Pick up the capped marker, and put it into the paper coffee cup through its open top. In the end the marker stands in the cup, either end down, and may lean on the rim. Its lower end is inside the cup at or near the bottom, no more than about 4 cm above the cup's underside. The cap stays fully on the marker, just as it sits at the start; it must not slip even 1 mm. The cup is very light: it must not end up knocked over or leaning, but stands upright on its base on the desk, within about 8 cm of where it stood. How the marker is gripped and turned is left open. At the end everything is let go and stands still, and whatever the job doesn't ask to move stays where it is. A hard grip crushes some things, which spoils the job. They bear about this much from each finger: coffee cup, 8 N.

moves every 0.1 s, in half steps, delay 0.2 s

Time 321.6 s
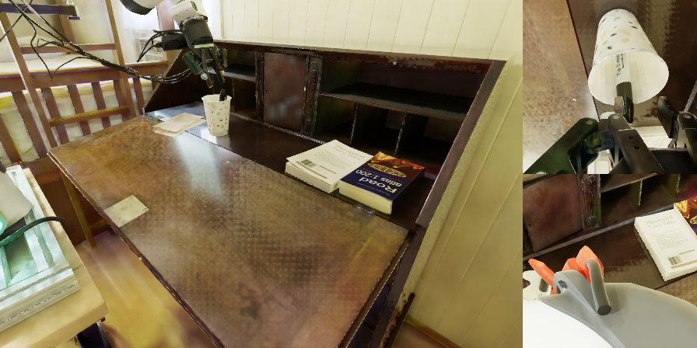C529 R468540457535587465575496566042e391427387

R482474504494500508531
R485490501494500508522
R487496498494500508512
R487496498494500508500
R487496498494502508500
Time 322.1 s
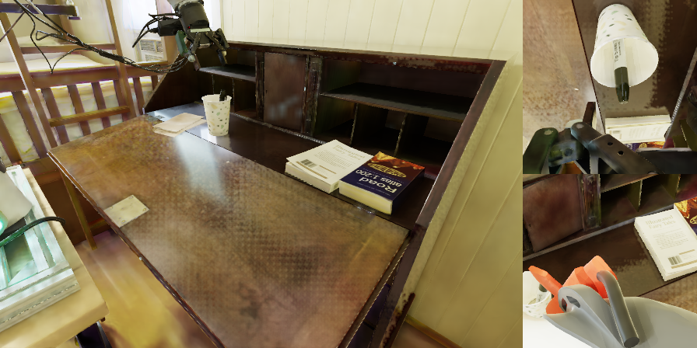C529 R466532458535587465575496566086e389425384

R487496498494502508500
R490498501496500508500
R495500504
hold
R504504501
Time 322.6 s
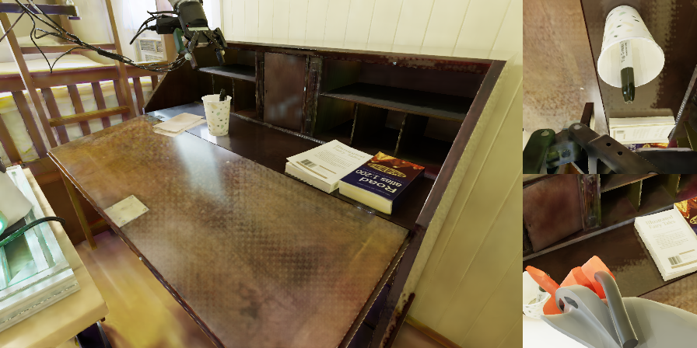C529 R464531458533587464575499566087e389425384

R504506501
R504504501
hold
hold
hold
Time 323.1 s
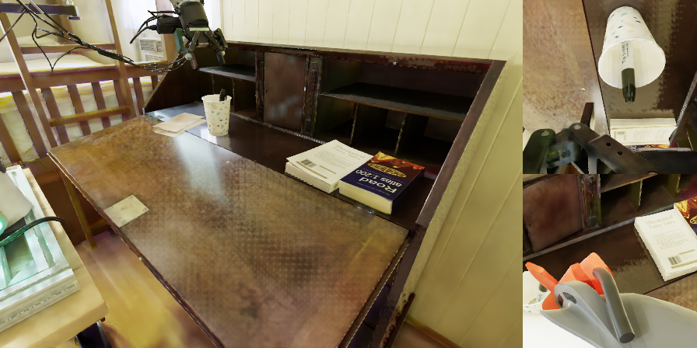C529 R464532458532587463575501566087e390426385

hold
hold
hold
hold
hold
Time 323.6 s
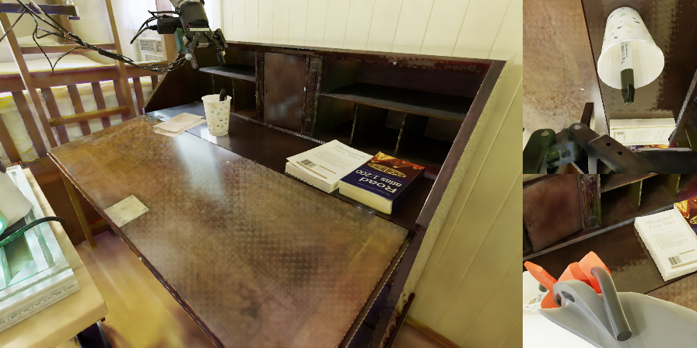C529 R465532458532587463575501566087e390426385

hold
hold
hold
hold
hold
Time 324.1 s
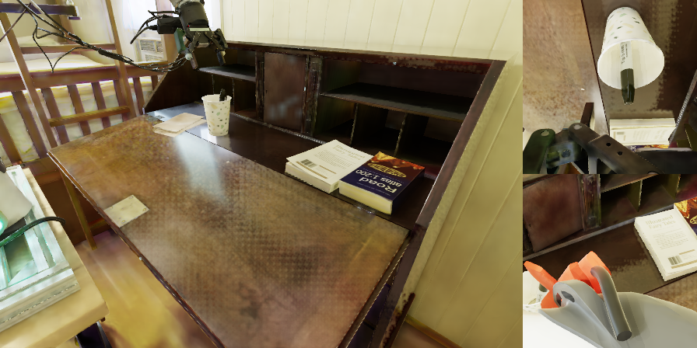C529 R465532458532587463575501566087e390426385

hold
hold
hold
hold
hold
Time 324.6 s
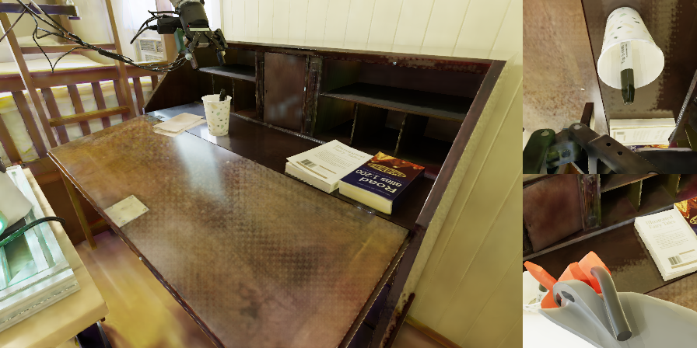C529 R465532458532587463575501566087e390426385

done
